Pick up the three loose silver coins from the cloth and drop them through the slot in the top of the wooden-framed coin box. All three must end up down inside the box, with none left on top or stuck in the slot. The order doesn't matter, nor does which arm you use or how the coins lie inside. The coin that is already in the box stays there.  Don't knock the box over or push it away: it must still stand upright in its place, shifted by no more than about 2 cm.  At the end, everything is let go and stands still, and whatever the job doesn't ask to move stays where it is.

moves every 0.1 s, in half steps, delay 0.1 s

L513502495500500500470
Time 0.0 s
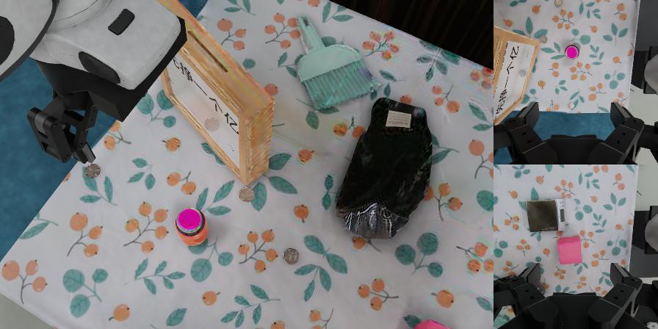C566 R573622251496600500446498416085e514537150 L465623315499600496450496414085e408536214

L525502491500502500470
L561510477500514500473
L595516465499524498483
L629532452499542498493
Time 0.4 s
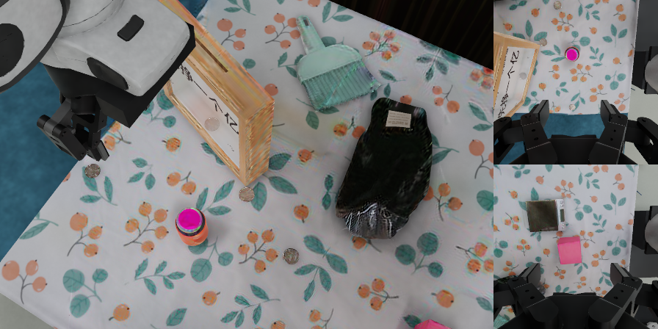C566 R573622251496600500446498416085e514537150 L468623313499600497446497416058e407536215

L647544447499556498500
L651564447496566497500
L648580449495572498500
L636600456495574498500
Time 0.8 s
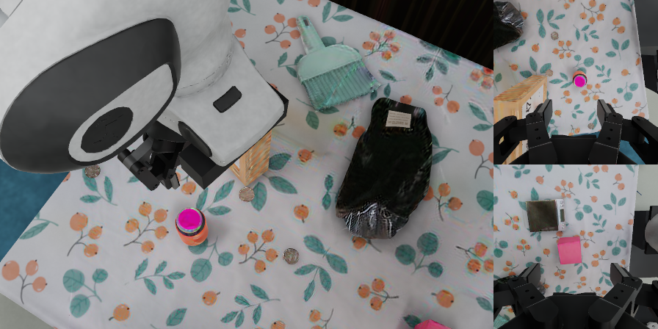C566 R573622251496600500446498416085e514537150 L488629305499600499426498433054e409533223

L626616459495574498500
L609634466495574498500
L595646469493574499500
L574660477493574499500
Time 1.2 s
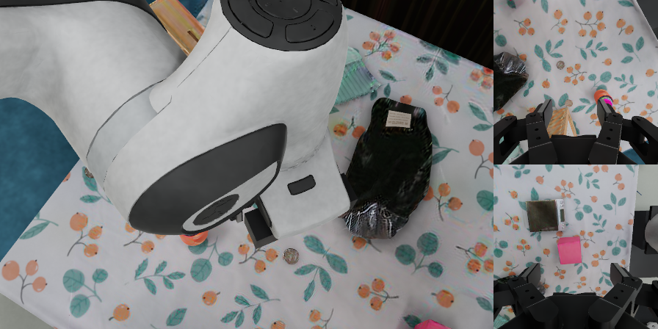C566 R573622251496600500446498416085e514537150 L506644299499600500406499465054e420529236

L559670483495574498500
L542670488496570500500
L527666491498564501500
L518650495498548501500
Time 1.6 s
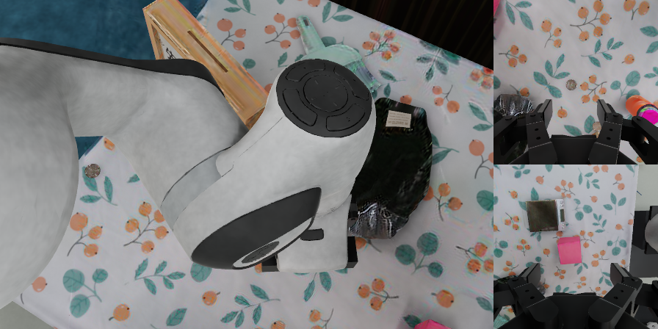C566 R573622251496600500446498416085e514537150 L515667296500600498400500500054e437530250

L511634496498532501500
L508608498498518501500
L508590502500512500500
L508564507500506500500
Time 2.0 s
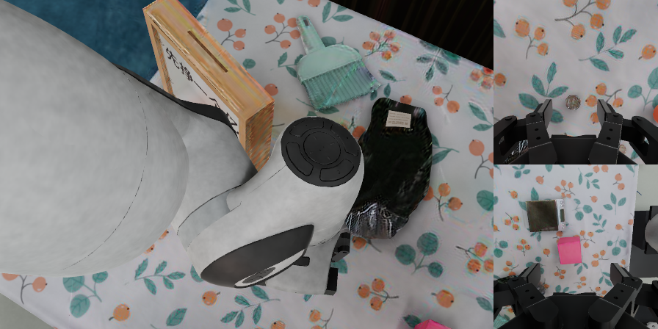C566 R573622251496600500446498416085e514537150 L515686295499600497401500515054e450535262

L508546509
L507528508
L506516506
L505510504
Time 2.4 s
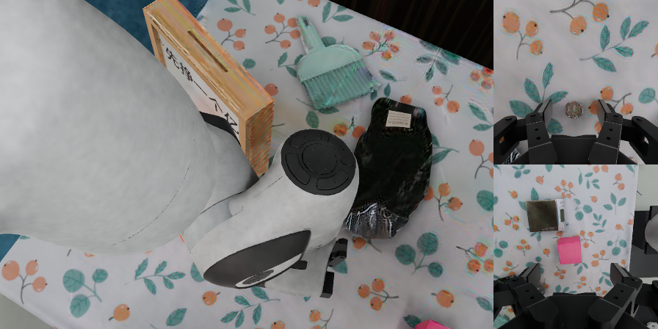C566 R573622251496600500446498416085e514537150 L516692295499600496401500517054e456538266

L504506503
L501506502
L501506502
L500504500
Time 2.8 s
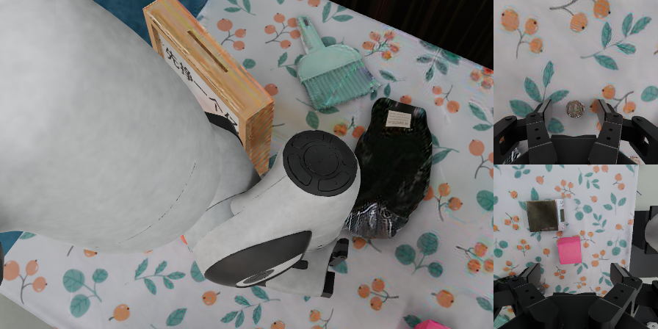C566 R573622251496600500446498416085e514537150 L516692296499600497402500518054e456538267

hold
hold
hold
hold
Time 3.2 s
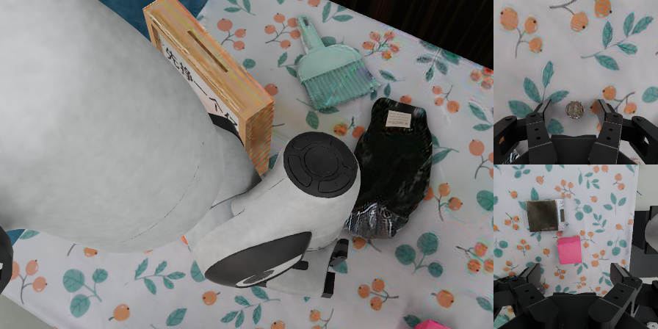C566 R573622251496600500446498416085e514537150 L516693296499600497402499517054e457539267

L500498500500500500460
L500498500500500500460
L500498500500500500460
L500500500500500500460
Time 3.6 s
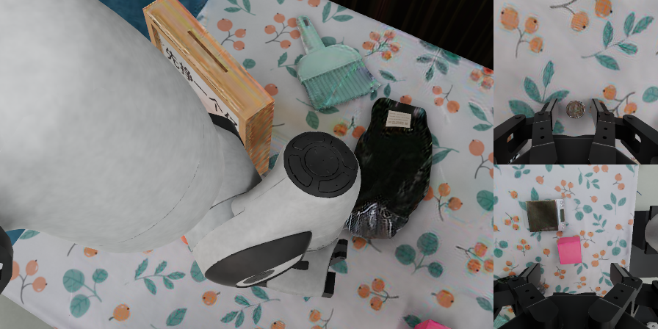C566 R573622251496600500446498416085e514537150 L516693296499600497401500517041e457539267

L500500500500500500469
L497500499500500500477
L497500499500500500478
L497500499500500500478
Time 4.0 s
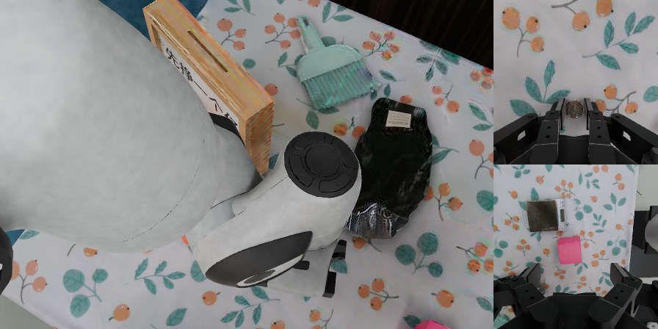C566 R573622251496600500446498416085e514537150 L517693296499600497401500517023e456538267

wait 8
L497490499
L497480499
L497450499
L497420499
L493380499491506508490
L490348499480512514490
L490334503465522520490
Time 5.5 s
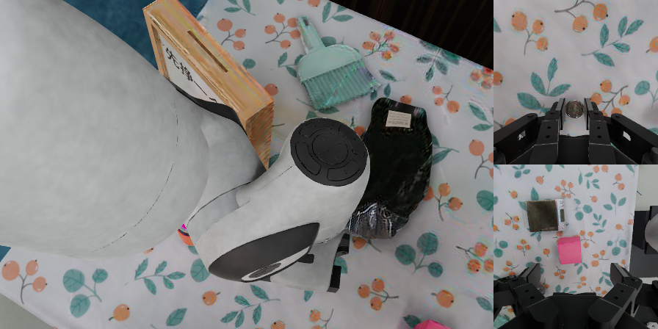C566 R573622251496600500446498416085e514537150 L517687296498600497401499517023e453536264

L492330507454530524490
L493338513444534527490
L495350516440536527490
L499360526436534529490
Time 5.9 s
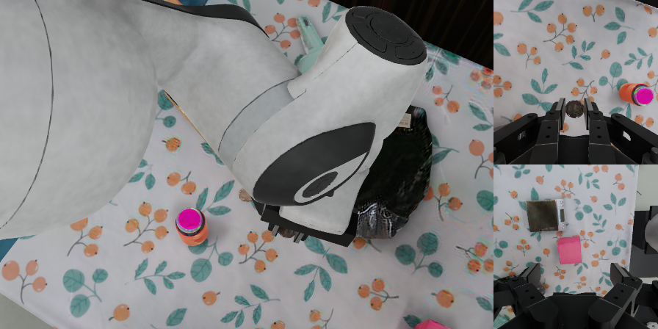C566 R573622251496600500446498416085e514537150 L512661299480596479406487530023e443532257

L500370532433534528490
L499380547432534529490
L498390561432536529490
L491402581432536529490
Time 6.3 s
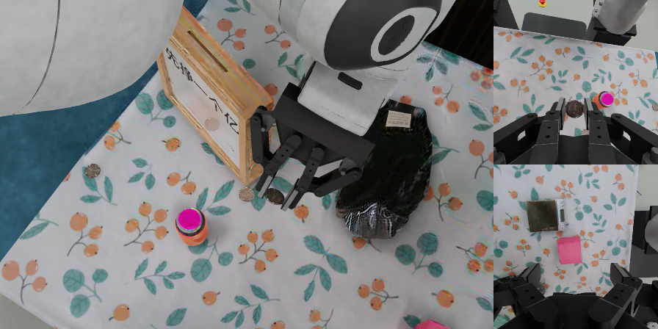C566 R573622251496600500446498416085e514537150 L508640303460582459414482548023e448535265

L486410593432536529490
L482426607432536529490
L478440616430536530490
L476460624432534529490
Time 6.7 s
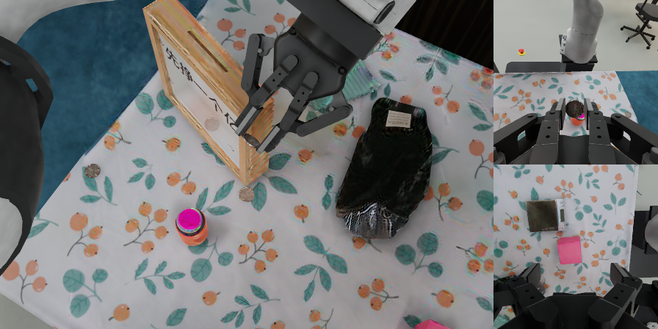C566 R573622251496600500446498416085e514537150 L501627316439559447427484566023e459546280

L476478628432532529490
L480504624443524521490
L483522617454514512490
L492536592467506503490
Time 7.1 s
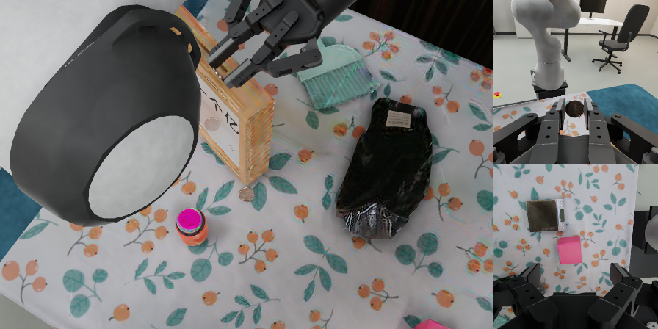C566 R573622251496600500446498416085e514537150 L493624335422533447441490580023e470566295

L494538570477500497490
L501528543483498494490
L504516523486496492490
L508504509486498492490e498544522
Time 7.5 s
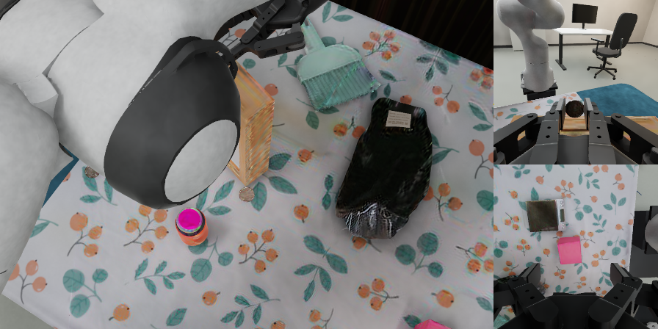C566 R573622251496600500446498416085e514537150 L490632346420526446443493582023e475583303

L509496500488498491490
L509494495486498492490
L508494493488496491490
L507494492489496492490
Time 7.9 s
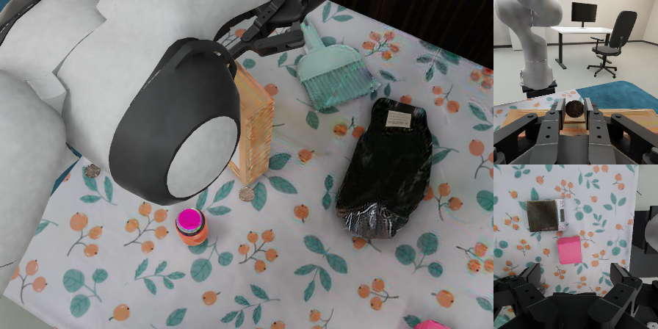C566 R573622251496600500446498416085e514537150 L491633348420527446443494582023e475586304

L507496492488498495490
L506498490488498495490
L506498490488498495490e492516514
L506498490490498494490
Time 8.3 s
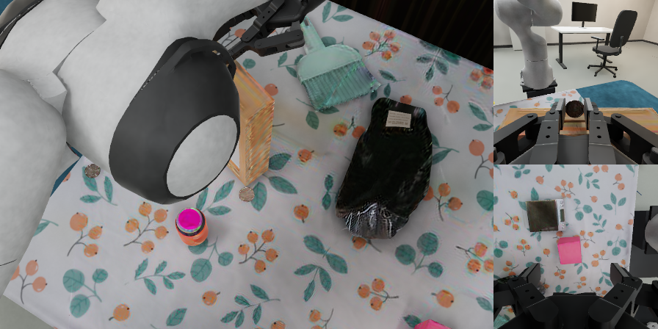C566 R573622251496600500446498416085e514537150 L491634348420527446443494582023e475587304

L506496490490496494490
L504494491490494494490
L504492491490496494490
L504492491491496496490
